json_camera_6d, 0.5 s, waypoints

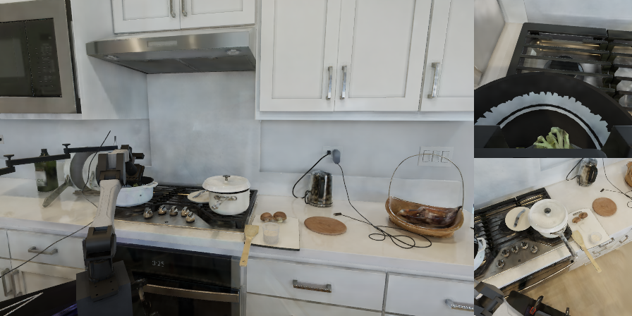R -554 156 1350, 8 54 84, 99 2 -10, 37. Camera 497, 1 -99 -17
{"arm": {"position": [-0.554, 0.156, 1.350], "rotation": [0.068, -0.839, 0.539, 0.995, 0.016, -0.102], "gripper": 0.037}}

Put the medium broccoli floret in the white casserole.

{"arm": {"position": [-0.549, 0.194, 1.368], "rotation": [0.083, -0.822, 0.564, 0.992, 0.016, -0.123], "gripper": 0.059}}
